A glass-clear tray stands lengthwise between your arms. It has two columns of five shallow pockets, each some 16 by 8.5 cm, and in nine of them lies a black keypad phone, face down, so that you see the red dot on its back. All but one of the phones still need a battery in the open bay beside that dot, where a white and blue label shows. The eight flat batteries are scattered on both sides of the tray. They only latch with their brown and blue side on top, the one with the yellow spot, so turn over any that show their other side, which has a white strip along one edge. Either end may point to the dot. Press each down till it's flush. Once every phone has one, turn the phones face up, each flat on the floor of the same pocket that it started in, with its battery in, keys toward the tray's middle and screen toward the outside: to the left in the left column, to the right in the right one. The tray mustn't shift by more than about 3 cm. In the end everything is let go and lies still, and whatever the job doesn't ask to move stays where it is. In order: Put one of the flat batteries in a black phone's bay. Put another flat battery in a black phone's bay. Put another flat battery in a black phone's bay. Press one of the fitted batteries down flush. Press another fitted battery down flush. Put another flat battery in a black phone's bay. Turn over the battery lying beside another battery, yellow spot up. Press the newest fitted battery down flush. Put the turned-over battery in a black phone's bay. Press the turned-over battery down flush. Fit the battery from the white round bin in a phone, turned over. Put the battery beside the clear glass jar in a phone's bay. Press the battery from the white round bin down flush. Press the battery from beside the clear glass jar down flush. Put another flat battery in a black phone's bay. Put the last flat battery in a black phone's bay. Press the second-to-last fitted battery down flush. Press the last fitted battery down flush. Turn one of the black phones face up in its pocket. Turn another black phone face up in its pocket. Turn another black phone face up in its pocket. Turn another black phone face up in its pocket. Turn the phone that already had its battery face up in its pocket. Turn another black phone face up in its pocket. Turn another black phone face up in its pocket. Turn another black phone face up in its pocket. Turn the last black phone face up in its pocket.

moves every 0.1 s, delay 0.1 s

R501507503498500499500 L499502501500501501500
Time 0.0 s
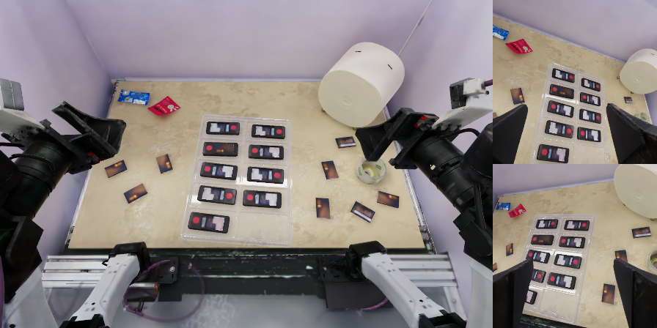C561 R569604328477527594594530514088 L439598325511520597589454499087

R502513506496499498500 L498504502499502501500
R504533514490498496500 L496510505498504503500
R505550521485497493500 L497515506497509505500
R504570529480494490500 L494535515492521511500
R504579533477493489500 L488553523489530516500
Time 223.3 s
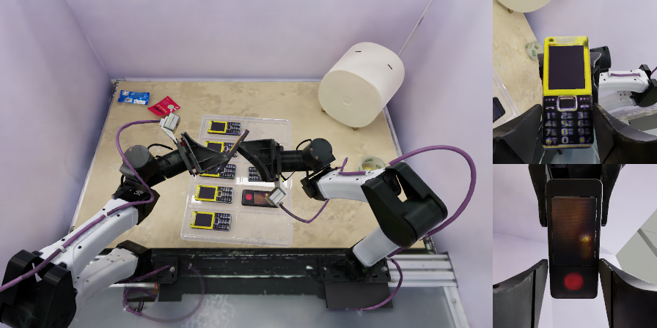C561 R499646341401489490514408463055 L492646337588495546516409461055

R500506500500500500528 L501506500
R500507500500500500528 L501506500
R504508498500500500523 L498504502
R507513497 L495498504
R513518493497500498500 L490494507
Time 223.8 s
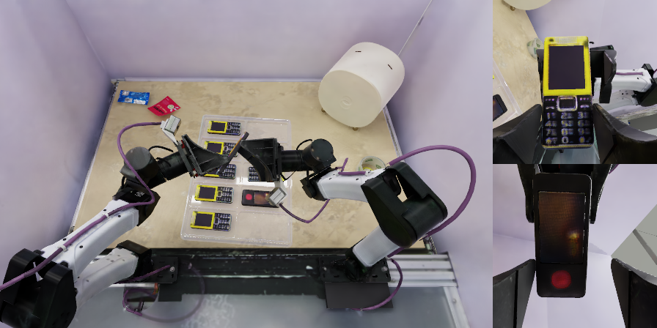C561 R500645340401487489516410460082 L492648337589496546516409462055

R518520489497499498500 L486492509
R520521489493501496500 L488493515503503501490
R519518489491503496500 L494494517506506502490
R512520491483508493500 L508501527513511507490
R506526497473512489500 L517503536522515510490
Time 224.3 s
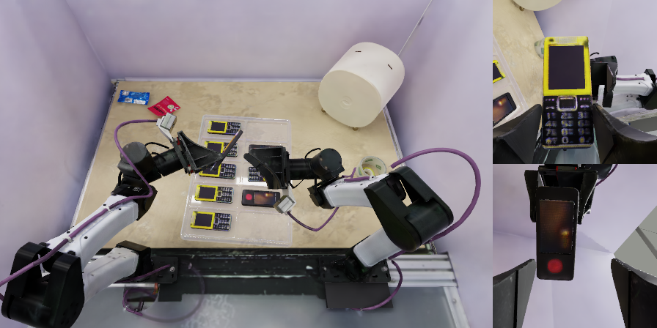C561 R506649335401489491514408462082 L489652343589501545519409464055

R502539505461519484500 L526508547531519514490
R499551508452524480500 L531515552537522517490
R500565510445527477484 L534520554540525519490
R502576512441530474484 L535524553541526520490
R506581514439531472488 L534530550539526521490
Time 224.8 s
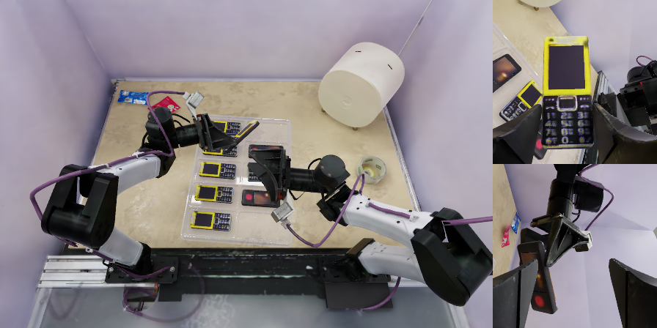C561 R505653334401502514498400501066 L500662365596509526525431432055

R507578513440532472500 L532537548535526521490
R510572510443532473500 L530543546532525522490
R512570505444532473500 L529547544530525522490
R514572501444531473500 L527550540528525522490
R515572498444531473500 L525550538526524522490
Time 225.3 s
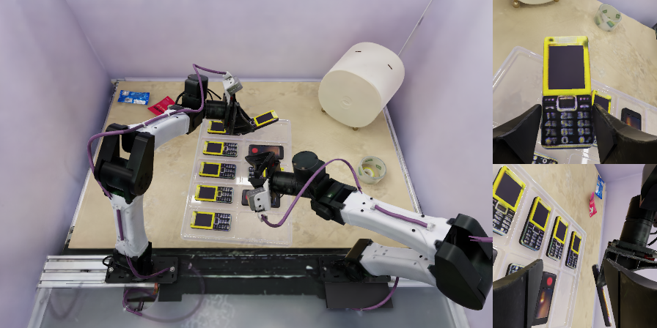C561 R504670338415542531485423562066 L513677388596528507515473405055

R516571494445530474500 L521547533523521521490
R515567489446530475500 L517543527519519520490
R515563486450527477500 L509535515513515516490
R515559484454525479500 L505528507508512512490
R515551484464519483500 L499524497503508509490
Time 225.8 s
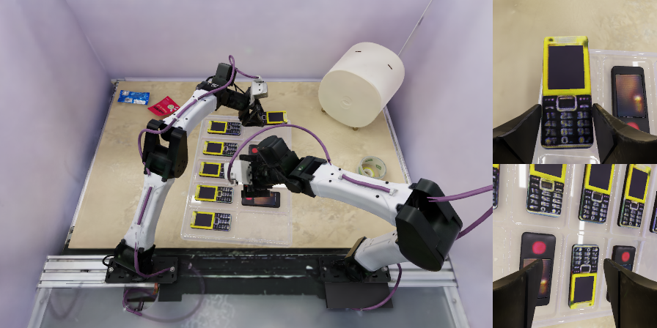C561 R505689340439577520499473596066 L522694403588547499497503400055

R514543484472514487500 L499518496501506506490
R512533487481509492500 L499514494499504503490
R508525490488505495500 L501510495499503500490
R504519492492502498500 L501506495498502499490
R503517492493500498500 L502505494498502499490
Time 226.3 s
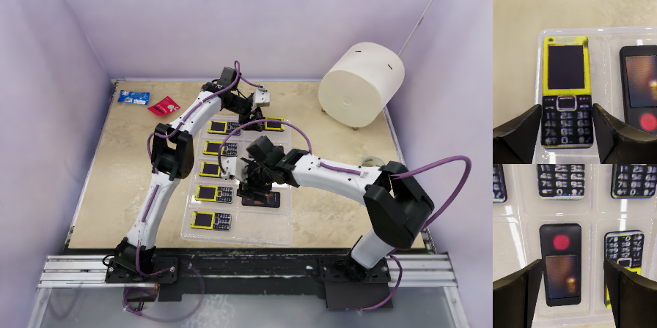C561 R508699338449585512510492599066 L521701403585552497493505400055

R503515492494500498500 L502500495498502498490
R503515492494500498500 L502499496498502498490
R502513493495500499500 L503498496498502498490
R502513493495499499500 L503497495498502498490
R503513493495499499500 L503497495498501498490
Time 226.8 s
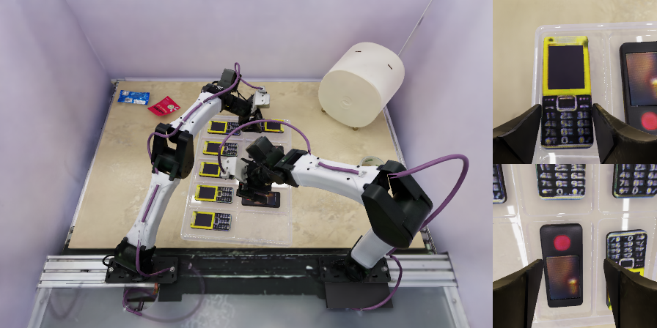C561 R507700338449585512510493599066 L521702403585553497493506400055

R503513492495499498500 L503497495497501498490
R503509494496499499500 L503498495497501498490
R502504497 L502496496498501498490
R501500498 L502496496498501498490
L502496496498501498490
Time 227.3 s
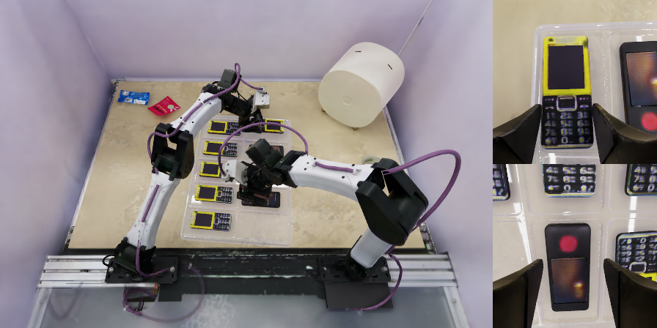C561 R508703336450586507510497599066 L521702403585553496492506400055

L502497497
L501497497
L501498498
hold
hold
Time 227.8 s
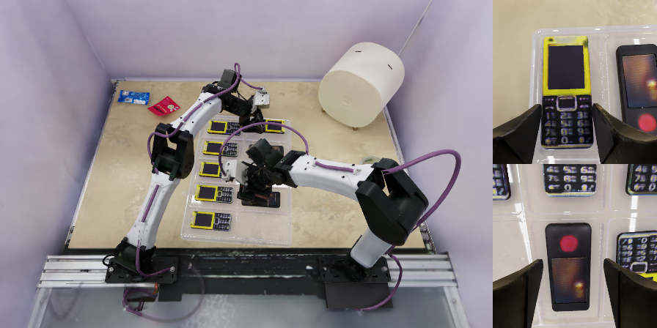C561 R508703336450586507509497600066 L522701402586551495491504400055

hold
hold
R501505499499500498500 L499503499
R501511498498499497500 L500506498
R501511498498499497500 L500510498500501500490
R501510498498499497500 L501510500
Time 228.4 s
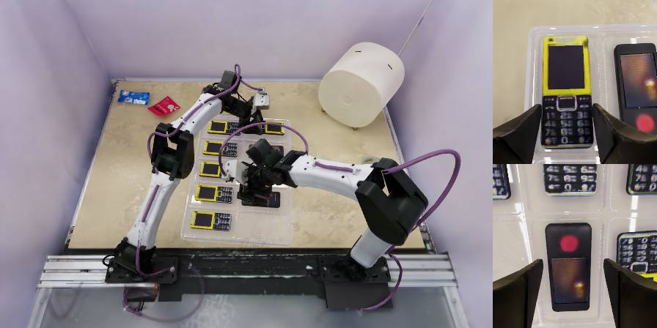C561 R508704336451587506509498600066 L521704401585552493492501400055

R500506499 L502507503503501499490
R500503500 L501512503503501499490
R500503500 L501514502
R500503500 L500514502
R501508499498500498500 L501510503503501499490
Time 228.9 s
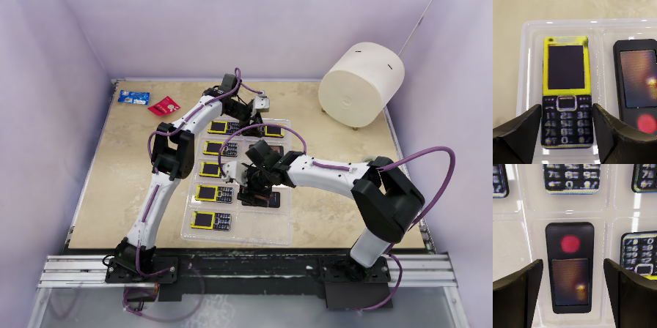C561 R509706336451587506509499600066 L522706400585552493491501400055

R502512498498500497500 L501508503503501499490
R502512498498500497500 L501507503
R502510499498500497500 L500507502
R501505500 L500507502
R501502501 L500507502
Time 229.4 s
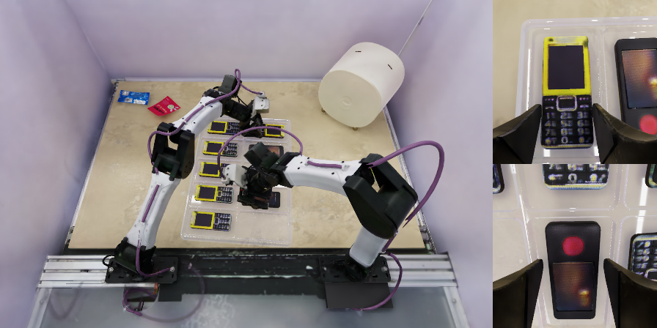C561 R510710335455589503509502600066 L522707401586551494491502400055

L500506502
R500498502 L500505502
R499498502 L500506501501500500514
R499498502 L499506500500500500511
R499498502 L499497500500500500509
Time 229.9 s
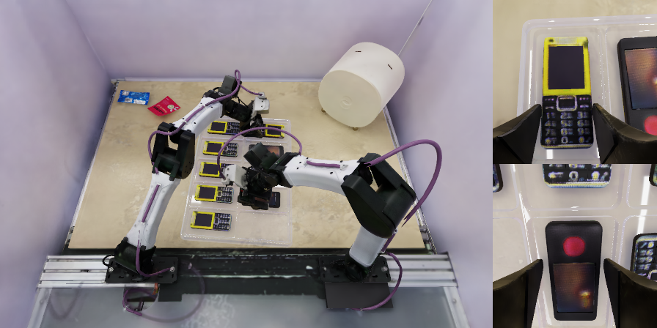C561 R510710335455589502509502600066 L522708401586550494491504401066

R499498502 L498487500
R499499502501500500476 L498472500
R499500502501500500476 L498458501
R500492502501500500483 L497448500
R500484501500500500487 L495448497498498500500
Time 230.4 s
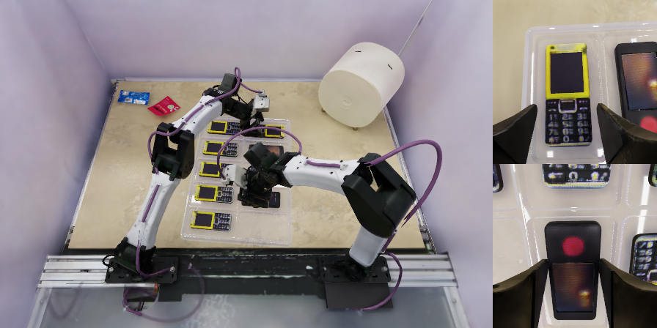C561 R510710335455589502509502600055 L523700403587549495490507401065

R500469502501500500487 L489466488493497500500
R499456502501500501487 L484474483491496499500
R503447502500502504490 L476464473487493494500
R509442502499503508490 L472447470487490488500
R520444501493508517490 L466429467485486482522
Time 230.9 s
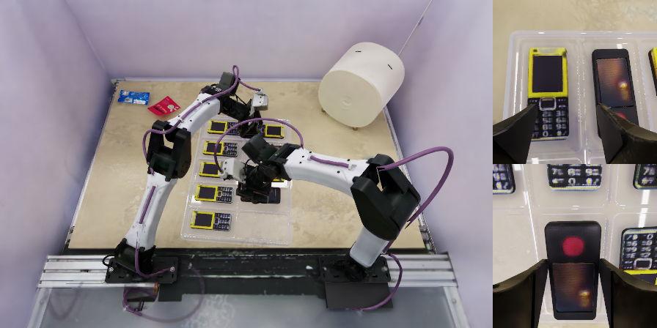C561 R509698336454589502510503599055 L518700390587547487492488401065

R530447501488512524490 L465417468485483477522
R533446502482516533490 L469418467483482475516
R533445497478517540490 L475425464482482475500
R523444494475517545490 L483432465481484475500
R515442492475516548490 L486437466480484476500
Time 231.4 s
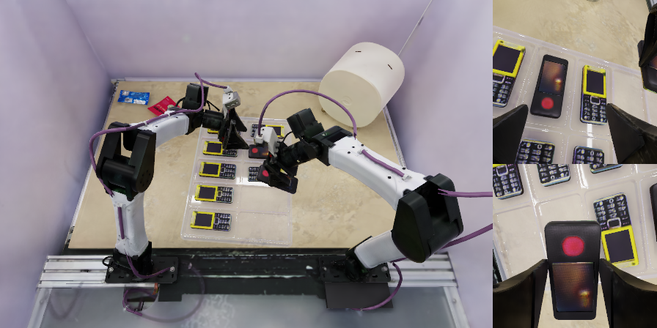C561 R526679343428569506531524592055 L506680372597522498506463407086

R503440492477514549490 L489436465479483475500
R497438495479514549490 L489433463478482475500
R492441497483511544490 L494427455474478471500
R491444499487509540490 L499421451471475468500
R490447501491507535490 L508423452471473467500
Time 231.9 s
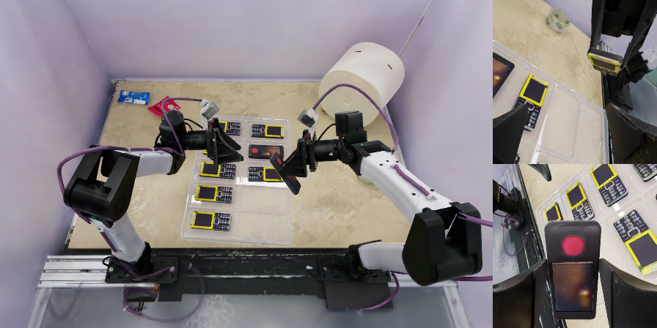C561 R529666343406530516532563571055 L501667351599500512509432428086

R491450502492507531490 L516426456472474467500
R491449503493508530490 L517439477477476472500
R491447504494510531490 L513455495480477478500
R489447504493512533490 L509472514485480485500
R487447507490516535490 L506484522489482490500
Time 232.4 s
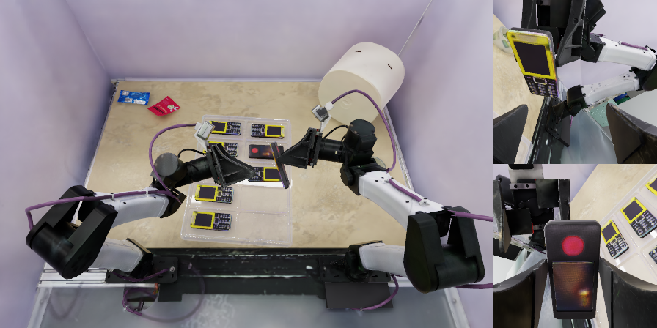C561 R526655345403502526517581557055 L510650331595481527498415447086

R487454506492515531490 L502488523493485493500
R490457505495513526490 L501490520495488495500
R498465505500510519490 L500491518497489495500
R502476504501508513490 L499491517497491496500
R503485502502506508490 L499491516498491496500
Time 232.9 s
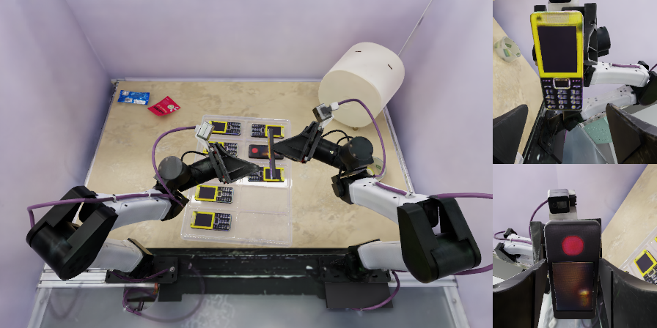C561 R522645347409482538502588547055 L512650333592481533500413451086

R502491500502504506490 L498489515498492496500
R502493499502503504490 L498489515498492496500
R502493498502503504490 L498490513499493496500
R501494498502502503490 L499490511500494497500
R501494498503502502490 L499491508500496497500
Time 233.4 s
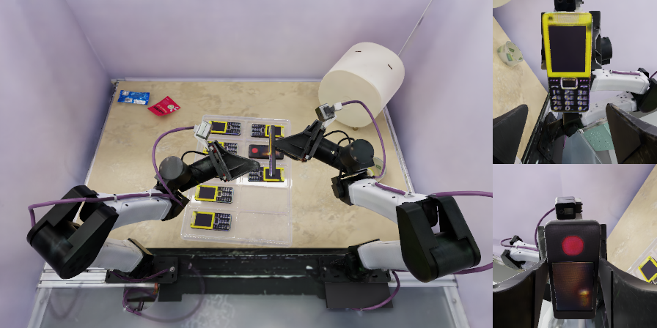C561 R522645348411480540501589546055 L511649336590480539500412452086

R501494499503501502490 L500494505501498498500
R501496499 L500497501
R500497499
hold
hold
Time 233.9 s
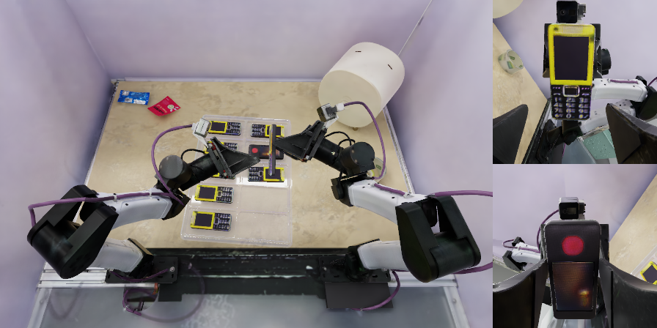C561 R522643347412477541500587548055 L511647337589478541500412452086

hold
hold
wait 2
L505499499
L510497500501502500500
L515497500
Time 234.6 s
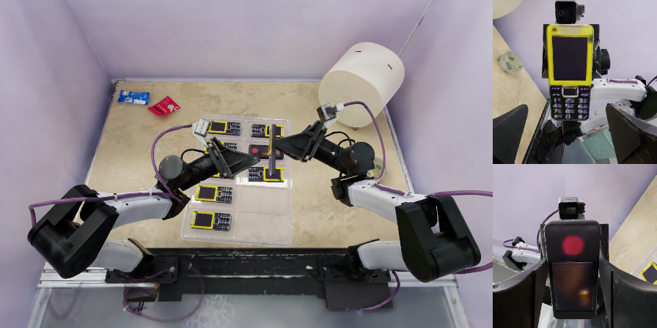C561 R522643347412477541500587548055 L512647337589477540499412452086

L517498502502501500500
L516499501
L515499502
L511498503502497500500
L508498504502497500500
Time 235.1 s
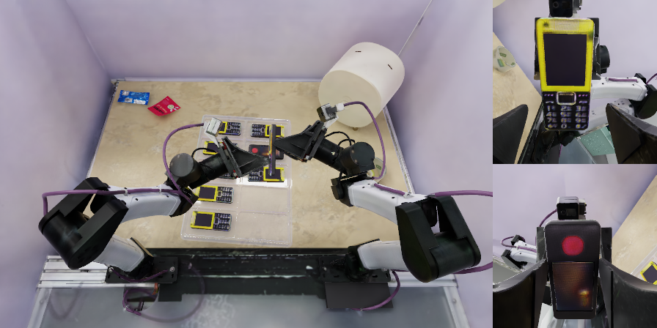C561 R522643347412477541500587548055 L519646336590477536497412452086

L504499505502497501500
L502499505502497501500
L501499505502497501500
L501501504502497501500
L501502503502498501500
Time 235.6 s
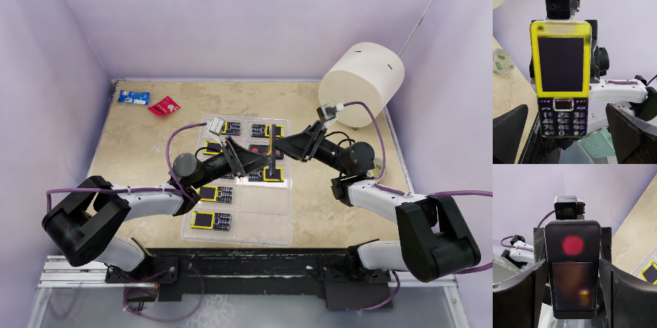C561 R522643347412477541500588548055 L520646336590476537497413451086

L501502503502498501500
L500501503
L500499502
hold
hold
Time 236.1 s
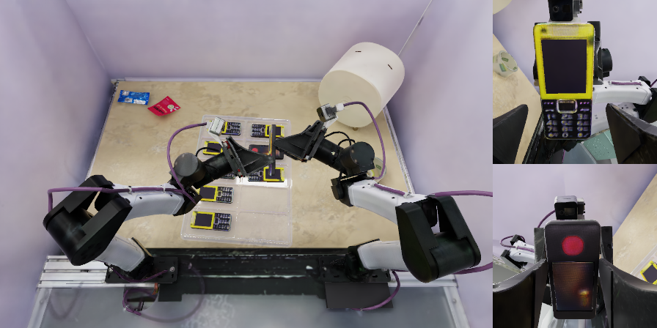C561 R522643347412477541500588548055 L520646337589477538499413450086

hold
hold
R500500500 L500500499500500500460
R500501500 L500501499499500500460
R500502500 L500502499499500500466
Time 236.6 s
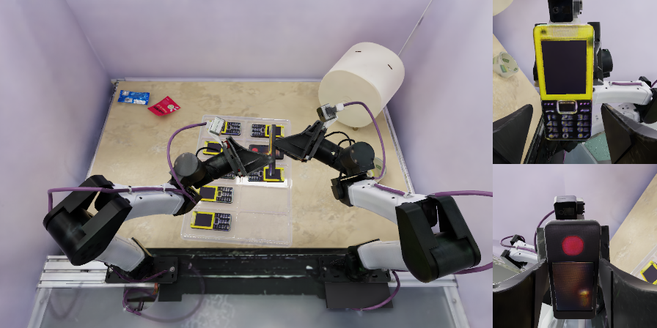C561 R522643347412477541500588548055 L520646337589477539499413450055

R500503500 L500502500500500500487
R500504500 L500503499500500500487
R500504500 L500504499499500500487
R500505500500500500527 L500505499
R500506499500500500528 L500505499
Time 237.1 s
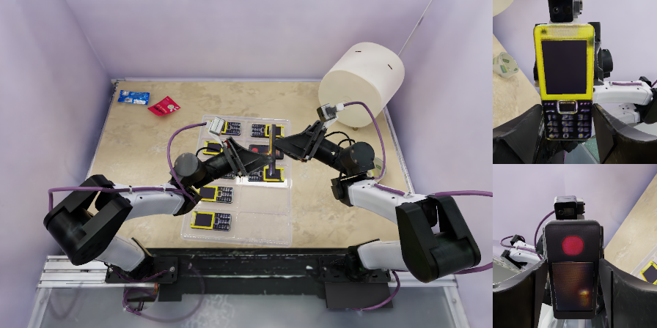C561 R522643347412477541500588548057 L520646337589477539499414450055

R505506499500500500524 L496505499
R510507500 L491502499
R518507500 L484500499
R524507500 L479500497
R527510502501498496500 L474503496502503502490
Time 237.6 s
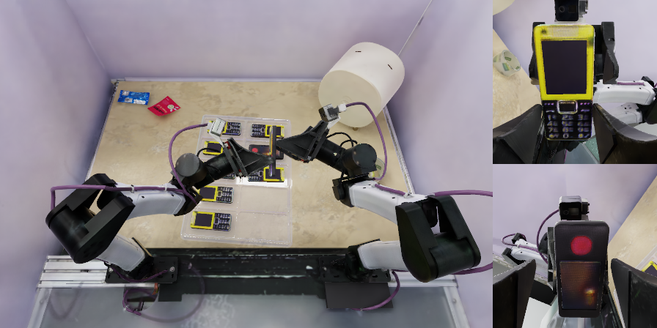C561 R526643348412476542500587549082 L519649338589479540501413451055

R526513502503495492500 L471501493505505504490
R521522507507490484500 L471508490511512513490
R516530514511486477500 L472520487515517522490
R510533518513484474500 L476534484518522531490
R508538516512484474500 L481541483520526536490
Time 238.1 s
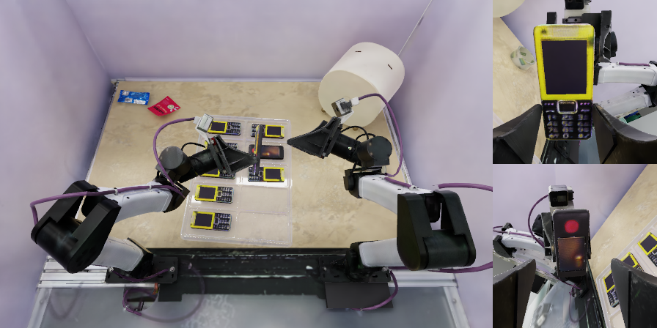C561 R534646352407487533510580559082 L509653340594489531510420441055

R506540512508486476484 L486541482520527536490
R506541510506488479484 L487543481519527535490
R506541510504489481488 L489549480518526536490
R506542508503490482500 L490553479517526538490
R504544508503489481500 L495560479518527541490
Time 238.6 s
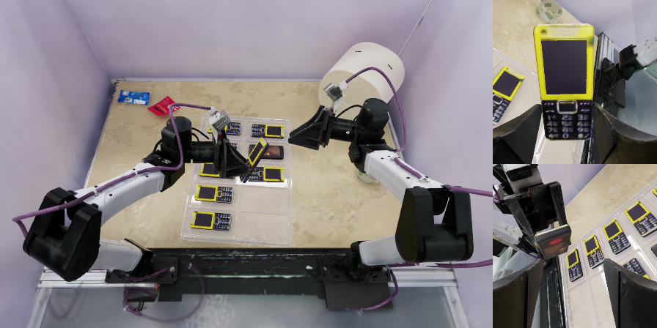C561 R534652359403508522521565573066 L507663340597524508520449416055

R503545506503489480500 L499569478518528545490
R499552509507486474500 L503575477519528548490
R495559511510483467500 L503574480521527550490
R487567514514480461500 L504567485521525546490
R485572515516478457500 L505561490521522542490
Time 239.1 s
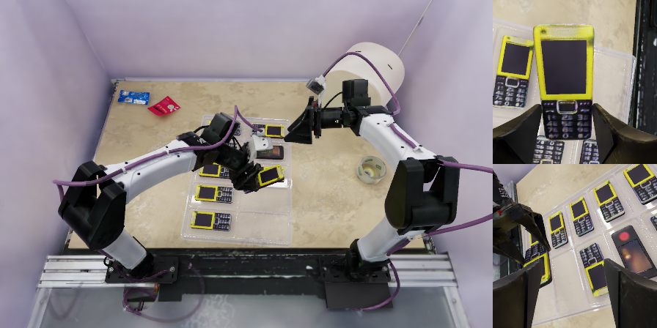C561 R532665370407536512528545585066 L516686334571570492505483402055

R481575516518478454500 L499550496516516533490
R478574521520478453500 L495540499511510525490
R477571523519480456500 L489527501506505516490
R479567524518482459500 L488518501502501509490
R489558520513487467500 L490510500500500505490
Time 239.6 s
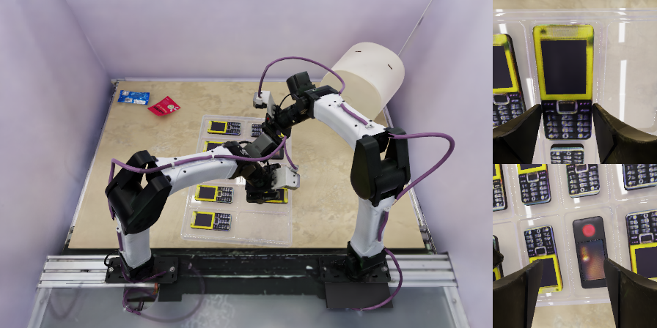C561 R516688378435576505516508598066 L518701333547588496491500400055

R498548515509491475500 L491508497498500503490
R507536509504496484500 L492507496497500502490
R509528505501498491500 L493507495497500502490
R508520503500499495500 L493507494496500502490
R506518501499499497500 L492507494496499502490
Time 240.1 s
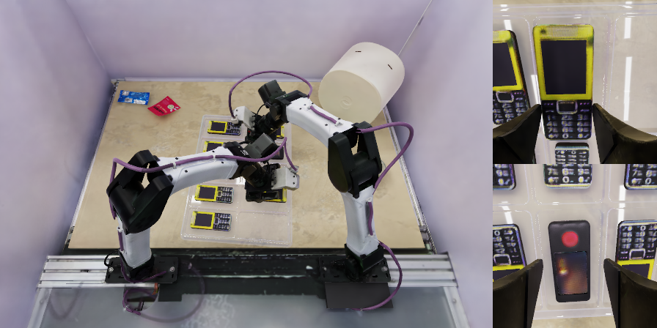C561 R514699382451587508509496599066 L518701334547588497491502400055

R505518499498499498500 L492507494496499502490
R505518497497499498500 L492506493496499502490
R505518496496499499500 L492506493496499502490
R504517496496499499500 L493506493496499502490
R504517495496499499500 L494504495497499502490
